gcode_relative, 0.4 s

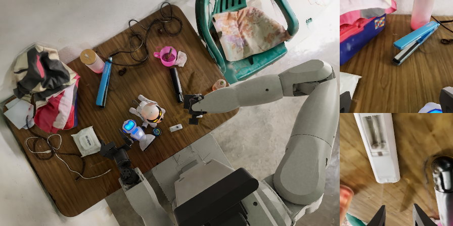R 383 -182 102, 18 -17 -97, 60 80 -3, 27. L 436 238 167, 91 -1 -41, 0 -100 3, 90. Camera 306 6 1314, 7 -4 -100, -52 -85 0

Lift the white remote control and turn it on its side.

T1 G91 G1 X-35.0 Y3.3 Z-13.3 A1.7 B1.2 C3.7 S27.5
T2 G91 G1 X0.0 Y0.0 Z0.0 A0.0 B0.0 C0.0 S89.3
